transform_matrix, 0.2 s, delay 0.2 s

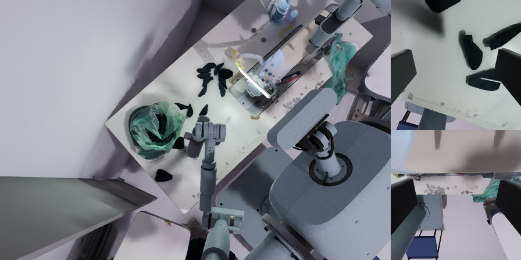R 313 -418 313, 0 -1 -100, -2 -100 1, 88. L 362 121 82, 0 0 -100, 46 -89 0, 88. Camera 257 237 1312, 12 -12 -99, -69 -73 0
right matrix: 1.000 -0.020 -0.002 0.313 -0.020 -1.000 -0.010 -0.418 -0.001 0.010 -1.000 0.313; gripper: 0.088
left matrix: 0.887 0.461 -0.005 0.362 0.461 -0.887 -0.001 0.121 -0.005 -0.001 -1.000 0.082; gripper: 0.088

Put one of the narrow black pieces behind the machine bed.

right matrix: 1.000 -0.019 0.000 0.313 -0.019 -1.000 -0.011 -0.418 0.000 0.011 -1.000 0.313
left matrix: 0.750 0.661 -0.010 0.356 0.661 -0.750 0.005 0.076 -0.004 -0.011 -1.000 0.025
